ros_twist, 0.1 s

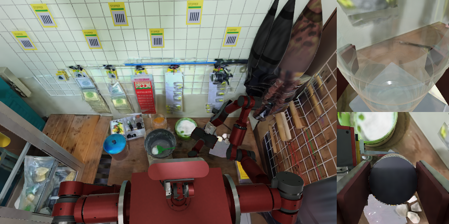R 509 -273 223, 23 30 -93, 78 -63 0, 38. L 507 -270 98, 75 -54 -37, -59 -81 -1, 63. Camera -113 20 1267, 55 -1 -83, -6 -100 -3

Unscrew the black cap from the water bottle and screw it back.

right_twist: {linear: {x: -0.018, y: 0.004, z: -0.071}, angular: {x: 0.00, y: 0.04, z: 0.00}}
right_gripper: {position: 0.000}
left_twist: {linear: {x: 0.000, y: 0.000, z: 0.000}, angular: {x: 0.00, y: 0.00, z: 0.00}}
left_gripper: {position: 0.023}
